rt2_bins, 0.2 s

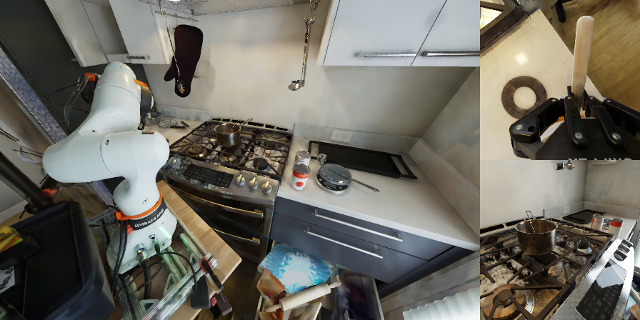R 193 688 108, -9 -26 -96, -96 28 1, 15. Camera -13 -456 570, 58 56 -59, 68 -73 -2

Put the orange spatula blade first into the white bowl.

0 128 128 127 128 128 129 255
